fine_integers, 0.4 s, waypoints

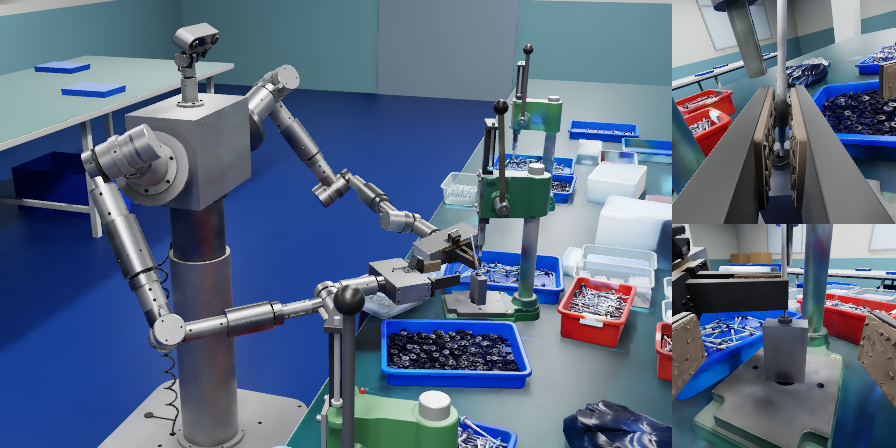R 669 -29 123, 76 65 -1, 65 -76 0, 78. L 727 31 134, 66 -75 1, -73 -64 -24, 6. Base. Camera 957 -1723 863, -29 89 -34, 95 31 0
66948,-2900,12268,-18182,-6727,-18037,7781,72661,3053,13381,16751,-10129,18803,632,0,0,0

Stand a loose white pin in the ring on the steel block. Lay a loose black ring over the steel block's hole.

66941,-2884,12270,-18168,-6753,-18040,7800,72861,3104,13288,16816,-9887,18819,239,-12,-11,1
